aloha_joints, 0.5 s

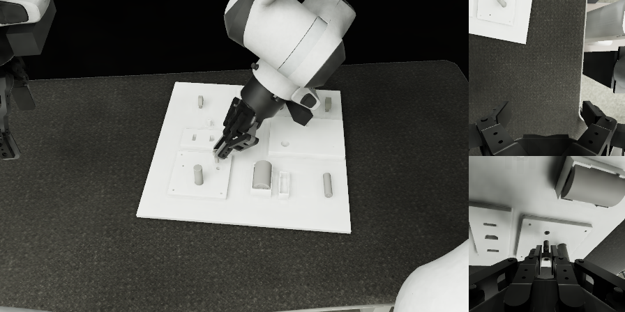R joints -9 26 25 -127 44 141 19, 485 -6 64, -16 58 -80, -99 -9 13, 12. L joints 1 -40 1 -154 0 111 46, 323 255 296, -4 -1 -100, -100 -1 4, 85. Camera -124 14 706, 67 -4 -74, -8 -100 -1
[0.012, -0.696, 0.013, -2.683, -0.007, 1.945, 0.801, 1.00, -0.153, 0.451, 0.441, -2.216, 0.773, 2.459, 0.330, 0.14]

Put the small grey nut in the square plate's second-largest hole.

[0.012, -0.696, 0.013, -2.683, -0.007, 1.945, 0.801, 1.00, -0.155, 0.445, 0.442, -2.231, 0.779, 2.471, 0.323, 0.00]
